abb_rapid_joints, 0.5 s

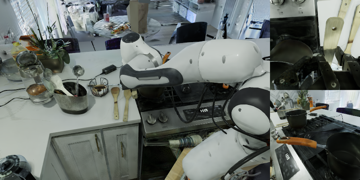R joints -17 -24 7 -137 -12 126 40, 463 -122 180, 16 -25 -96, 72 70 -6, 25. Camera 8 440 758, 49 -61 -63, -78 -62 0
MoveAbsJ [-17.2,-23.7,7.0,-137.4,-11.7,125.8,39.8], vmax, fine, tool0;
g_MoveTo 24.6;

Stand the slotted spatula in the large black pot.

MoveAbsJ [-16.8,-28.7,-3.2,-129.0,-8.1,106.5,21.2], vmax, fine, tool0;
g_MoveTo 0.1;
